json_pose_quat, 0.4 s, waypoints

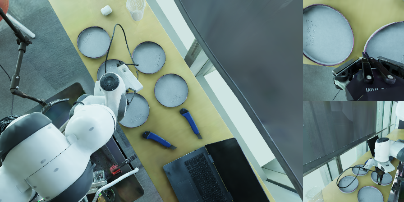R 457 167 38, -1 1 -100, 19 -98 -1, 3. Camera 500 -61 1185, 7 12 -99, 87 -49 0
{"arm": {"position": [0.457, 0.167, 0.038], "rotation": [0.004, -0.996, -0.093, 0.003], "gripper": 0.003}}

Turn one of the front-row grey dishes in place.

{"arm": {"position": [0.460, 0.163, 0.024], "rotation": [0.001, -0.994, -0.113, 0.000], "gripper": 0.000}}
